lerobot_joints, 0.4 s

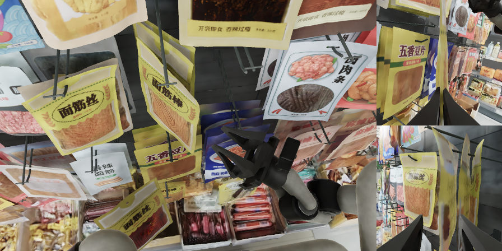R joints -17 76 -75 -137 9 -48 19, 276 -27 1142, 56 75 34, 80 -61 2, 39. L joints 27 74 -45 -92 90 -79 -83, 184 226 894, 53 -81 25, -85 -49 20, 3. Camera 19 85 1689, 48 -9 -87, -18 -98 0
{"right_j1.pos": -17.3, "right_j2.pos": 75.7, "right_j3.pos": -74.8, "right_j4.pos": -136.5, "right_j5.pos": 9.5, "right_j6.pos": -47.5, "right_j7.pos": 18.6, "right_grip.pos": 44, "left_j1.pos": 26.9, "left_j2.pos": 74.0, "left_j3.pos": -44.7, "left_j4.pos": -92.5, "left_j5.pos": 89.7, "left_j6.pos": -78.8, "left_j7.pos": -83.2, "left_grip.pos": 3}

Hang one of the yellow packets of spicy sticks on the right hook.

{"right_j1.pos": -6.7, "right_j2.pos": 74.6, "right_j3.pos": -65.2, "right_j4.pos": -143.3, "right_j5.pos": 7.7, "right_j6.pos": -39.6, "right_j7.pos": 19.4, "right_grip.pos": 45, "left_j1.pos": 30.5, "left_j2.pos": 75.1, "left_j3.pos": -39.5, "left_j4.pos": -94.6, "left_j5.pos": 87.5, "left_j6.pos": -76.7, "left_j7.pos": -82.0, "left_grip.pos": 0}
